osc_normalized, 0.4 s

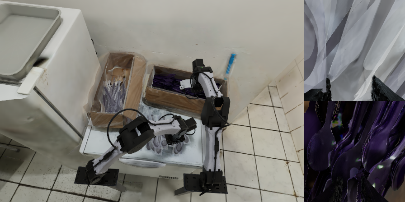R 546 -248 105, 27 -10 -96, 96 13 26, 23. L 220 -118 15, 1 0 -100, 27 -96 0, 41. Camera -97 2 984, 52 2 -86, 6 -100 1

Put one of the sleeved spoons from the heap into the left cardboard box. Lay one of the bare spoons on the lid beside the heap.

[0.000, -0.005, -0.008, -0.008, 0.006, -0.003, 0.52, 0.001, -0.001, -0.003, 0.000, 0.000, 0.000, 0.14]
